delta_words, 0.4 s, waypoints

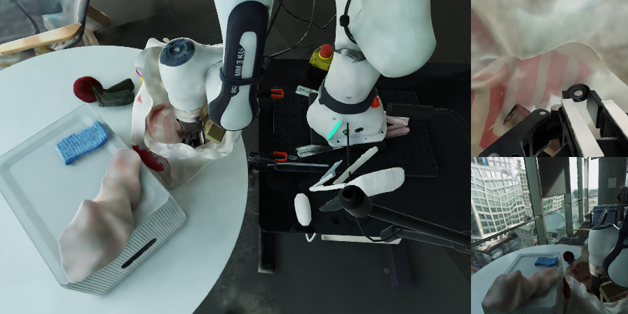R -98 750 426, 3 100 1, -40 2 -92, 23. Camera 777, 0 89 45, 100 0 0

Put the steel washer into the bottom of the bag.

R left 13 down 7 near 2 tipleft 1 close 23
